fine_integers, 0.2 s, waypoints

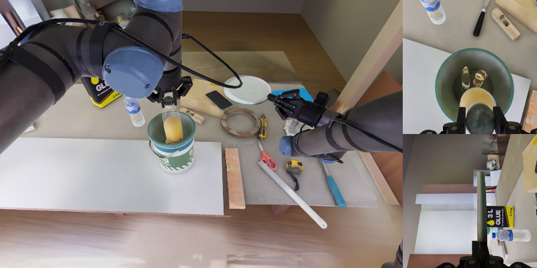R 577 -244 300, 61 79 2, 1 2 -100, 3. L 460 108 376, 32 11 -94, 30 -95 0, 33. Camera -1 3 746, 67 1 -75, 0 -100 -1
57711,-24450,30008,-14873,5080,-5209,348,46023,10760,37553,-30045,-4663,-5202,3344

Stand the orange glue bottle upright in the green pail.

57711,-24428,30000,-14873,5077,-5214,0,46001,10780,32053,-30057,-4657,-5235,19
